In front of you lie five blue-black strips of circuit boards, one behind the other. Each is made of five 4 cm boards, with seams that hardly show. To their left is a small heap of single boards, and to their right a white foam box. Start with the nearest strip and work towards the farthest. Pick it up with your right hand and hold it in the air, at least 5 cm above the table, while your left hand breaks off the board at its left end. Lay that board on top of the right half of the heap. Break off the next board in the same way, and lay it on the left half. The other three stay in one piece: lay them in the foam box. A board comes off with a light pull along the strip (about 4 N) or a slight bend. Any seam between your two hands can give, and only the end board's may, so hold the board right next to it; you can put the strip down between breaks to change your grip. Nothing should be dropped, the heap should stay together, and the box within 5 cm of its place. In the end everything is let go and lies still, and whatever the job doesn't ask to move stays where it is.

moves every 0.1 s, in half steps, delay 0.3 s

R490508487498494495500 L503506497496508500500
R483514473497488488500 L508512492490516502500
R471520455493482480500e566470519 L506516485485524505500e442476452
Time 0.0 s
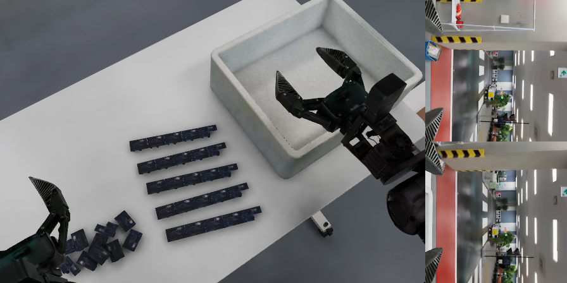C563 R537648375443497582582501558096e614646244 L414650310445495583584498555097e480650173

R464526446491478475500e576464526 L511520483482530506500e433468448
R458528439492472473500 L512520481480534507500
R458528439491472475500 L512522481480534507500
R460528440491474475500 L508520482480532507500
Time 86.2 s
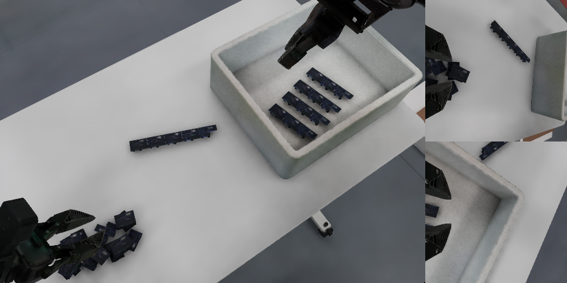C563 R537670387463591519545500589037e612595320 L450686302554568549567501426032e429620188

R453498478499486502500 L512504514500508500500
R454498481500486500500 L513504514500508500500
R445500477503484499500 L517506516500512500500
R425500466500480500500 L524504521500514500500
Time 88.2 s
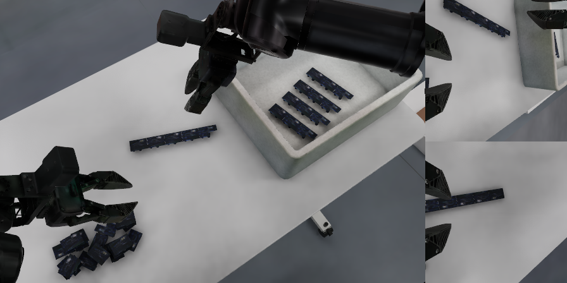C563 R486680363458591499497500600037e579600324 L465687317568568527537500407036e436623217

R471536481500492500500e469524487 L512504512499508502500
R471534481497492501500 L509504510497506501500
R467534486500492500500 L509504510499506502500
R465540481500490500500 L512502514500508500500
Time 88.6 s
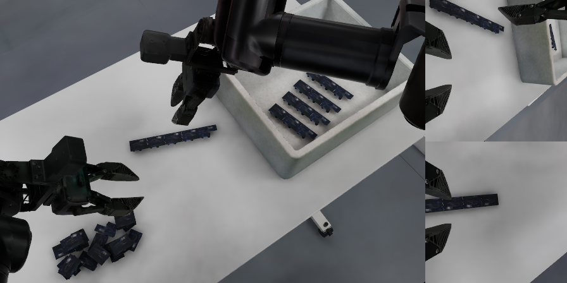C563 R479688360458591496489500599037e572603322 L468687320570568522530500405041e439622224

R472534484500492500500 L510504508500506500500
R484524491 L506504507
R486518492498496499500 L505504504499504502500
R485516494 L507504505
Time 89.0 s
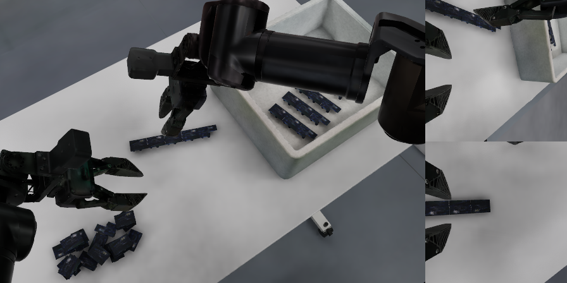C563 R473694358458591493483499599037e565606320 L469687322571568519526500403041e441621228

R487516495500496500500 L507502505
R490512493 L506504502498502499500
R492514494 L506504502
R489512495500496500500 L506504502500504500500
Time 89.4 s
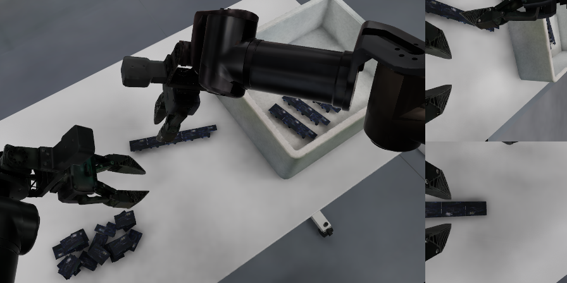C563 R470697357459591492481500598037e561607318 L470687323571568518524501403041e443620230

R490512493 L506502502
R493510495 L505502504
R496504498 L504502502
L503504499
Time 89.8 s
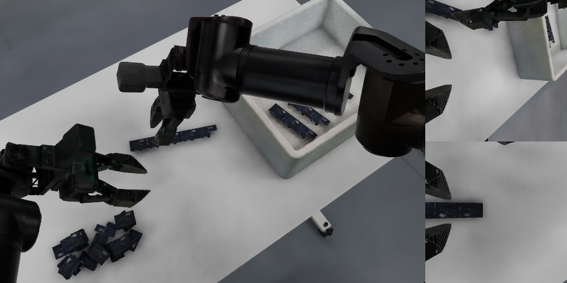C563 R468700355459591491479500598037e558608316 L470687323572568517522500403041e444620232

L503504499
L503504499
L503504499
hold
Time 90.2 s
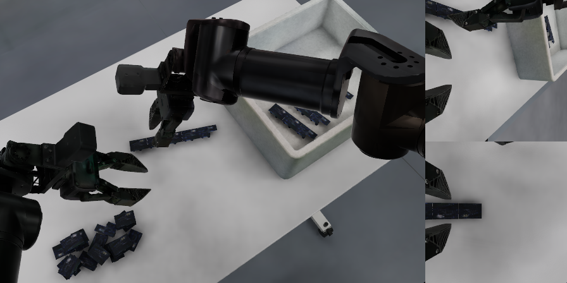C563 R468700355459591491479500598037e557608316 L471688323572568517522500403041e444620233

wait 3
R500518500
R501534498
R504540495
R503534497
R502518501500500500462
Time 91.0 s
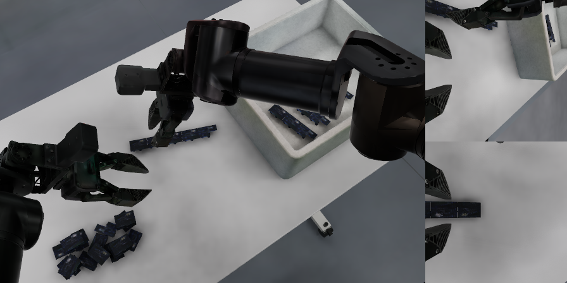C563 R467703355459591491478500598037e556609315 L471688323571568516522500402041e444620233

R503508499500500500462
R503502499500500500472
R503502499500500500475
R503480497498500499475
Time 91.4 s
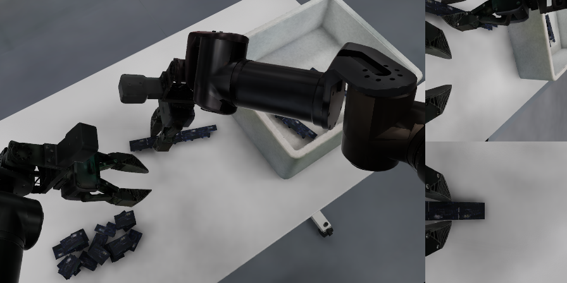C563 R467707355459591491478500598026e554611313 L471688323571568516522500402041e444620233

R505458493498500499475
R517442470
R532442444
R539456432
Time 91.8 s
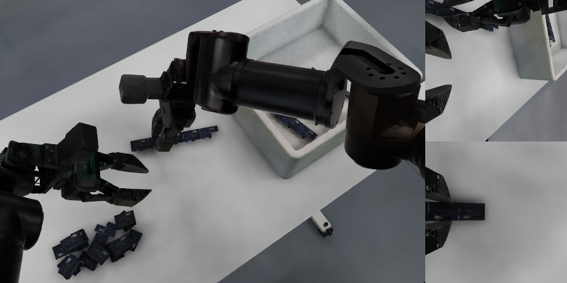C563 R469704354460591490479501598026e559610315 L471688323571568516522500402041e444620233

R535470432
R532478440
R531480446
R526480453
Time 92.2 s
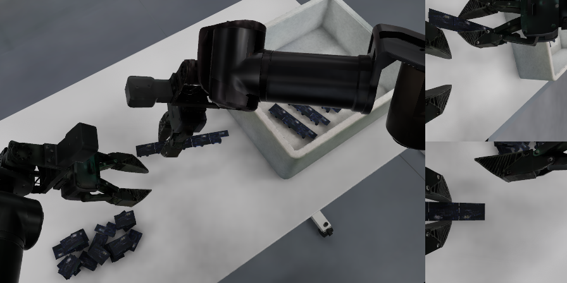C563 R476696343459591491479500598026e573609320 L471688323571568516522500402041e444620233

R523482460
R518486467
R515490476
R510492481
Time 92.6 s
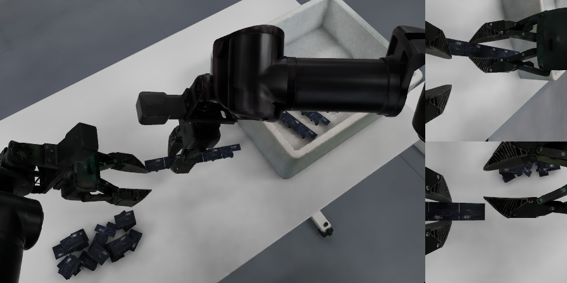C563 R481692334459591491478500598026e581610320 L471688323571568516522500402041e444620233

R510492482
R509494484
R508494486
R510494487
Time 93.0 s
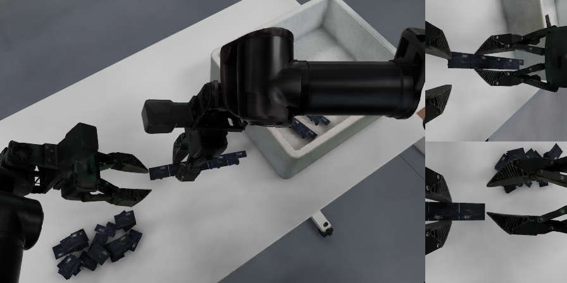C563 R484691330459591491478500598026e584610320 L471688323571568516522500402041e444620233

R510494487
R507494488
R505496493e504510495
R502498496e502508494
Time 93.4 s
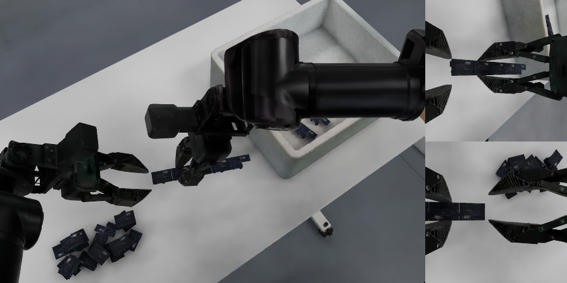C563 R485690327459591491478500598026e586611320 L471688323571568516522500402041e444620233

R500498496
R498496495
R499498497
hold
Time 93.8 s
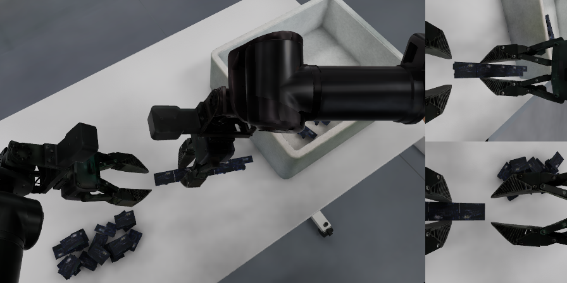C563 R486690327459591491478500598026e587612320 L471688323571568516522500402041e444620233

hold
L519504506
L541510511
L552512511
L544510508500504500500
L524506504500502500460
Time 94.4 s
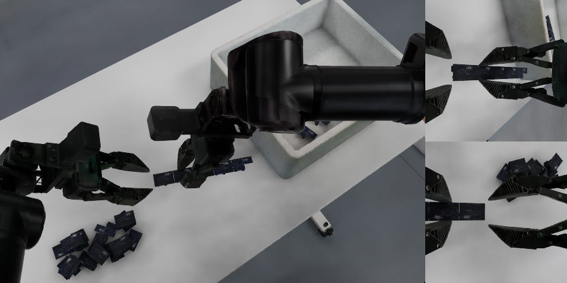C563 R486689327459591490478500598026e587612320 L475689325571568517523500403041e445620233

L508504501500500500460
L498502499498500499468
R500498496 L498502499500500500474
R499498497 L498502499499498502474
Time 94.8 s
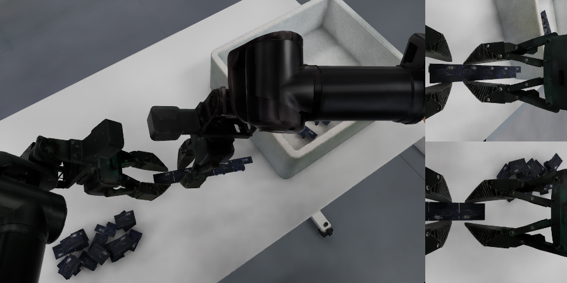C563 R486689327459591491478500598026e587612320 L480690326572568516521500402026e447621234

L498502499499498502474
L484502496
L470502494
R498520499 L452504475
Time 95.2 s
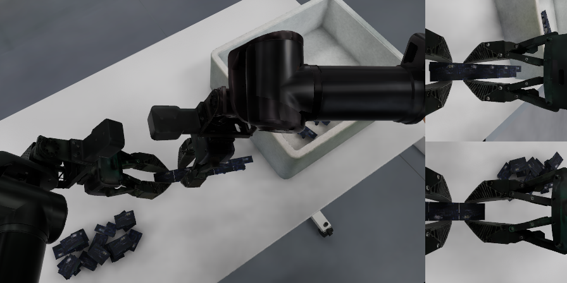C563 R486689327459591491478500598026e587612320 L480690326571568516521500402026e447621234

R498542504 L443500461500496500490
R507546503 L456498466
R507548503 L471496455501496498490
R503550508 L478494443501494498490
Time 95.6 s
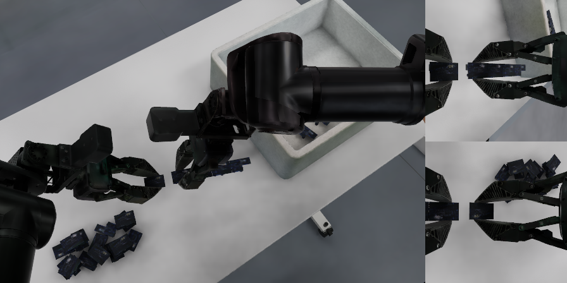C563 R485692326458590490477500597026e587613319 L472691321571569516522500403026e444621230

R507560505 L469500430498492499490
R507540505 L487498458
R506528502 L487498458501496498490
R501524507 L484498445503496499490
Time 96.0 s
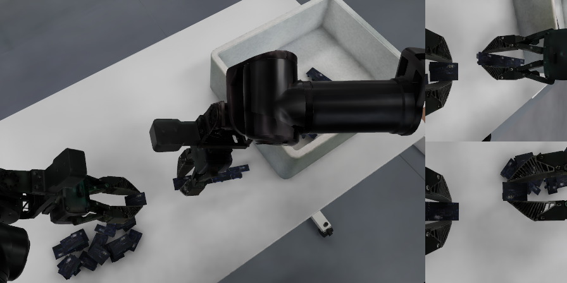C563 R485701326458590490478501597026e586616317 L465691311570569519526500404026e437623218

R504528506 L470504431500494500490
R507520505503502499514 L483518447500494500490
R505510504503500499510 L488532460
R504506506501500498508 L497532475
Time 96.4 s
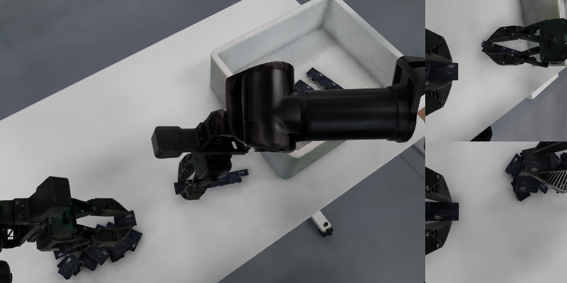C563 R485706326458590490478501597026e586617316 L461691301570568522529500404026e433623207

R503504508 L496528490
R522504514 L501516498498500499514
R543504516 L504506500498500499506
R558506516 L504500500498500499505
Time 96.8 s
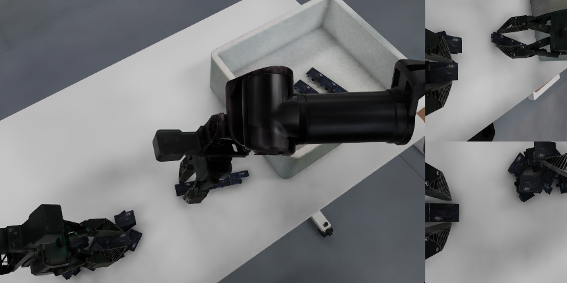C563 R485707326459590490478501597034e587618316 L459697296569568523531501405026e432624202

R557504513501502498500
R536504508501502498466 L503490499
R515502506500502500466 L503480497
R501502503500500500474 L503468499
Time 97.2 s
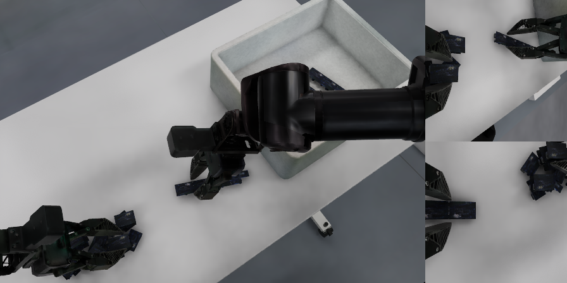C563 R494707328459591490478500598034e592617316 L459698296569568523531500405032e432624202

R503502503500500500475 L499460502
R503482503500502500475 L498454504
R505462504 L498454504
R500448506 L499464502
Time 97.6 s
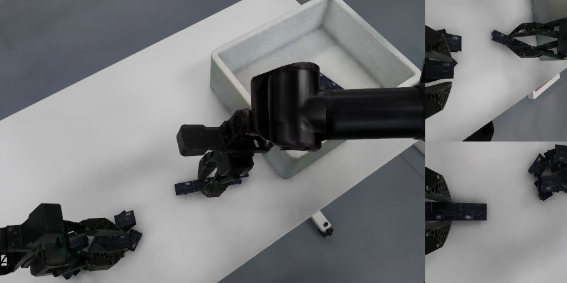C563 R495707328459590490478501598026e595616317 L460693295570568522531499405032e431623200

R497448507 L499474502
R498456506 L498482499
R498464504 L500484500
R500478504 L499488502
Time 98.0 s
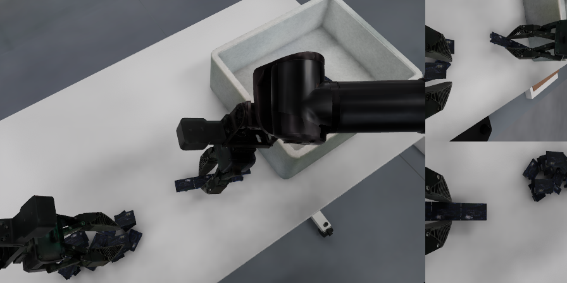C563 R496698328459591490479501598026e596613318 L460687295570568522531499405032e429621199

R500482504 L499492502
R503484503 L497494501
R501482503 L500496500
R501482503 L499496502
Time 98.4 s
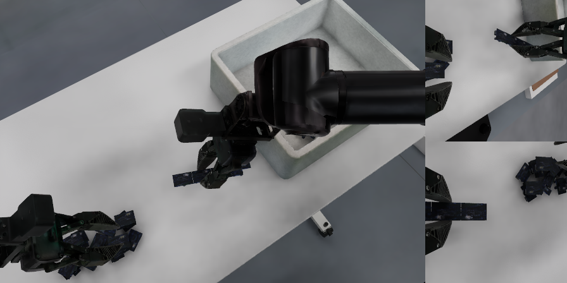C563 R496694328459591491479501598026e597611319 L460686295569568522531499405032e429620198

R501482503
R500482504
R500488504
R501494503
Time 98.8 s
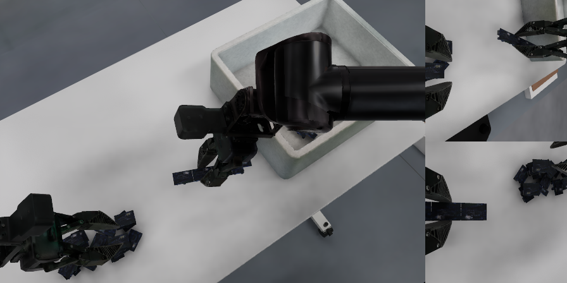C563 R496691328459591491479501598026e597610319 L460685296569568522531500405032e429620198

hold
hold
hold
hold
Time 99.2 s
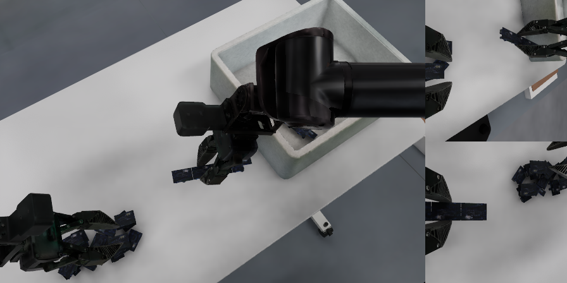C563 R496689328459590491479501598026e597610319 L460685296570568522531500405032e429620199

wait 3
L510500517500502500500
L522502535500504500500
L536504554502506501504
L538506559500508500505
L533504551500506500500
L530504552500506500505
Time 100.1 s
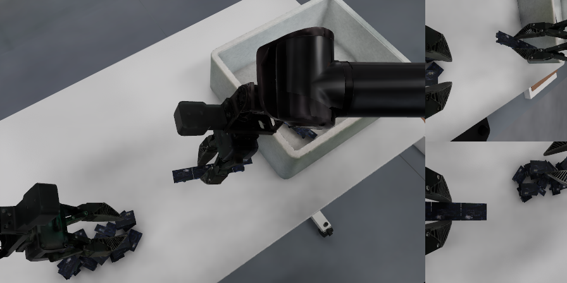C563 R496689329459591491479501598026e597610319 L464685303570568521528500404034e432621207

L532508557499506502500
L537506557500506500500
L539506551500506500500
L542510550499506502500
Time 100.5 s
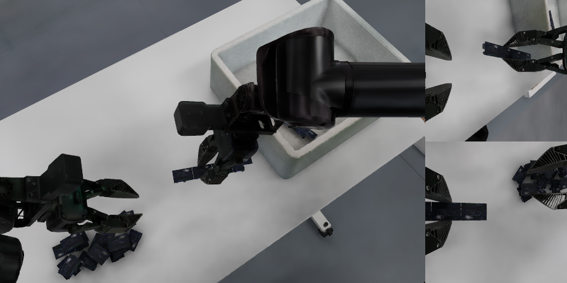C563 R496689329459591491479501598026e597610319 L470686313571568518525500403038e437622218

L543508546499506502500
L551512534
L560518523
L545514510
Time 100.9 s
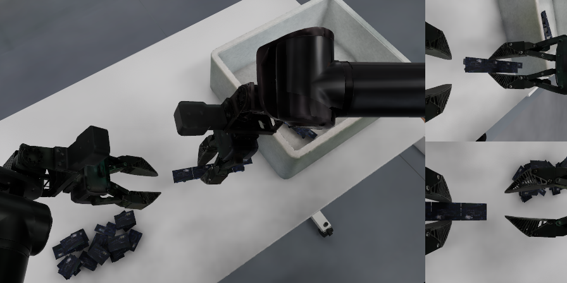C563 R496689329459591491479501598026e597610319 L478687324572568516521500402039e443622230

L533510503
L528510505
L525508502500502500461
L513506499500502500461
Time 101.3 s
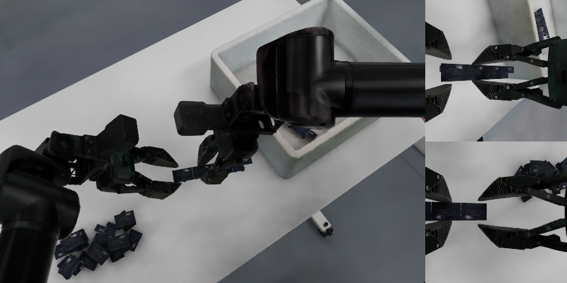C563 R496689329459591491479501598026e597610319 L486689327571568516521500402039e448622234

L503504497500502500470
L503506499500500500474
L503506499500500500474
L503504499500500500474
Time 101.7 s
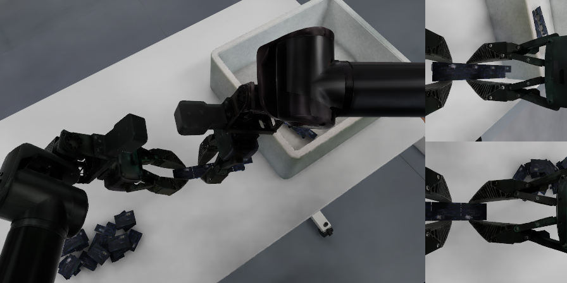C563 R496689329459591491479500598026e597610319 L489689328572568515520500402026e449622235

L487504495
L473504493
R502480505500504500490 L446504484499496502490
R509460515502510501490 L426504475499492502490
R509458521504512502490 L440498477500494500490
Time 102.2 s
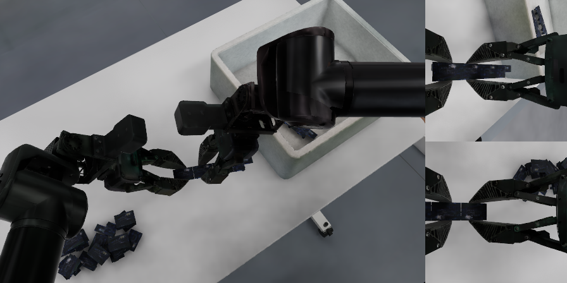C563 R496689329459591491479501598026e598609319 L488689327572567515519501402026e448622234

R514452523503514499490 L448496474501492498490
R520444526501518498490 L444494468501488498490
R520432535502520501490 L432498461500486500490
R513456525502514501490 L460496477500492500490
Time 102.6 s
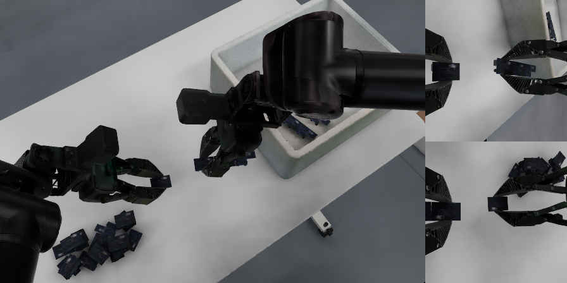C563 R498682330459591493487501599026e599608320 L476690322571568518524500403026e443622228

R523472533502514501490 L462496477500492500490
R538476544500518500490e529472503 L451494471501488498490
R546470561503522499490e534464506 L432498461500484500490
R532480548503514499490 L459498474502490501490
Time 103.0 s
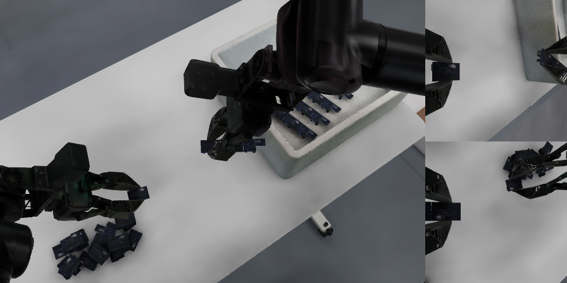C563 R501672335458591498497501600026e601606320 L466690317569568523532500405026e437623219

R533496544503512499490 L463496476503492499490
R543504553501516498490 L452494469501488498490
R555506566501518498490 L432498461500484500490
R536504543500512500490e526474500 L459496474500492500490
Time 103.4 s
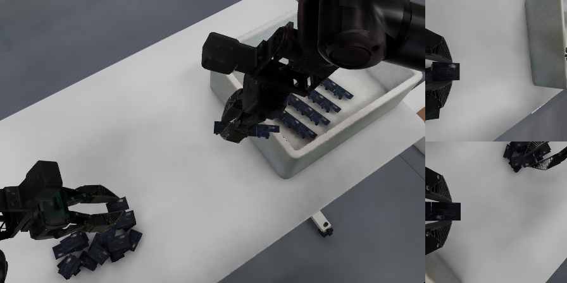C563 R508668344457590503507501600026e606602321 L456690311567568529539500408026e433622211

R538506544501512498490e524474499 L461498475500492500490
R547504554502514496490 L451498471503488499490
R556504567503518497490 L434502461500486500490
R538504544503512499490 L459500474500492500490
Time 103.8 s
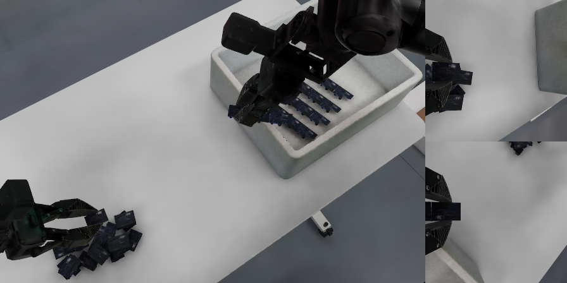C563 R515668352457590506516501599026e611599320 L447690305565568534547500412026e430621203

R538506544501512498490 L476510485500494500490
R545506552500516500490 L482520490
R557504565501520498490 L479528487500496500490
R540504543501512498490 L488518493
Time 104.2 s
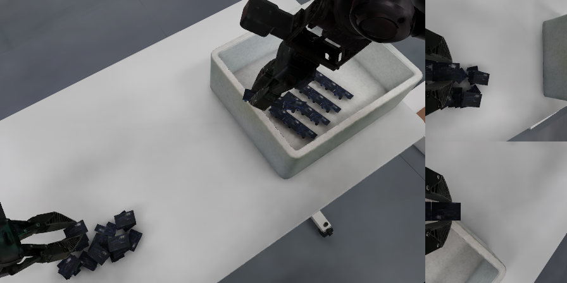C563 R524668363459590511526500596026e615596319 L437692299562569539553500415026e429620199

R536504543501512498490 L494512498
R543504553501514498490 L499510502
R555504565501518498490 L499514502
R539502542501512498490 L502510501
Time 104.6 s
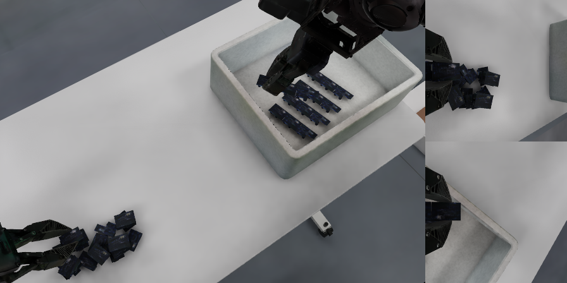C563 R531669373460591514535501594026e617595318 L435696297561569539555500416026e430621199

R540504543501512498490 L502504501501500498514
R545504552500514500490 L500502500500500500506
R557504565501518498490 L500502500500500500505
R540504543501512498490
